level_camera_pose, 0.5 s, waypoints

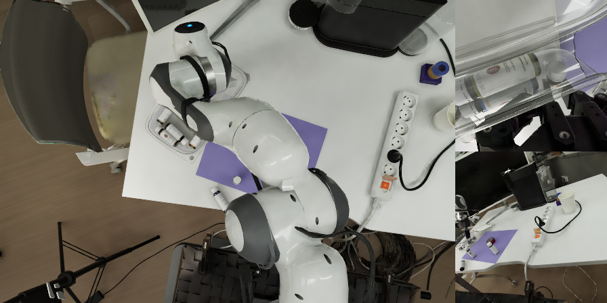R -92 1134 171, 1 81 -59, 73 -40 -55, 21. Camera 1159, -1 99 10, 100 1 0
R477783293501581441573460445021

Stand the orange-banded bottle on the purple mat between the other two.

R475764294500580441573460445000
